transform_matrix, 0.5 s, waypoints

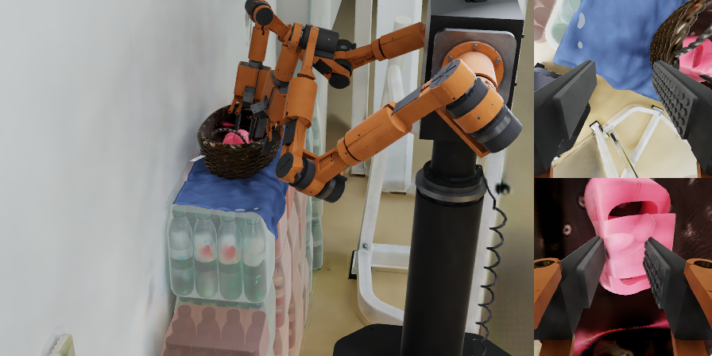R 533 -240 320, 16 6 -99, 99 1 16, 30. L 446 -26 402, 26 -28 -92, 44 -82 37, 47. Camera 154 1774 1264, 14 -87 -47, -99 -16 0
right matrix: -0.017 0.987 0.159 0.533 0.998 0.007 0.061 -0.240 0.059 0.160 -0.985 0.320; gripper: 0.030
left matrix: 0.860 0.438 0.263 0.446 0.502 -0.818 -0.279 -0.026 0.093 0.372 -0.924 0.402; gripper: 0.047

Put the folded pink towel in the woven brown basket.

right matrix: -0.018 0.987 0.162 0.534 0.998 0.008 0.062 -0.239 0.060 0.163 -0.985 0.320; gripper: 0.052
left matrix: 0.859 0.439 0.263 0.446 0.504 -0.817 -0.280 -0.026 0.092 0.373 -0.923 0.402; gripper: 0.048
